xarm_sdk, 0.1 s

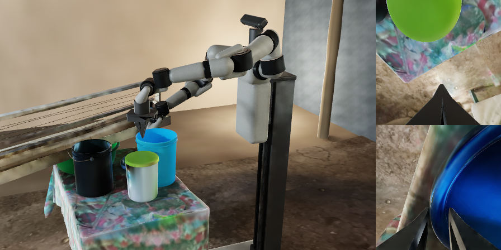R 400 -253 15, 1 -1 -100, 89 45 0, 21. L 543 206 311, 1 -1 -100, -87 49 -1, 0. Camera 880 1716 912, -30 -89 -34, -95 32 0
right.set_servo_cartesian([399.9, -252.8, 15.2, 179.9, 0.7, 116.5])
right.set_gripper_position(202)
left.set_servo_cartesian([542.8, 205.6, 310.5, -179.5, -0.2, -119.1])
left.set_gripper_position(0)

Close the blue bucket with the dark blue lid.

right.set_servo_cartesian([367.1, -246.6, 40.5, 179.8, 0.7, 116.2])
right.set_gripper_position(0)
left.set_servo_cartesian([542.7, 205.7, 310.3, -179.6, -0.2, -119.1])
